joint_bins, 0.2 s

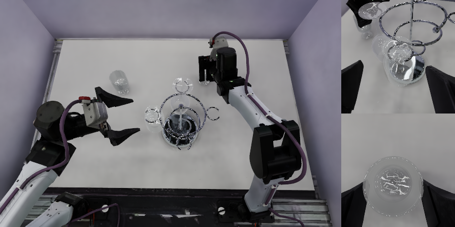R joints 12 117 84 -1 0 0, 547 -182 101, 80 18 -57, 22 -98 0, 69. L joints -17 63 46 9 53 9, 277 88 275, 33 -94 -9, -94 -33 -6, 86. Camera 71 -37 850, 35 2 -94, 2 -100 -1

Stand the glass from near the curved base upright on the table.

128 128 128 128 128 128 146 129 128 128 129 129 128 254
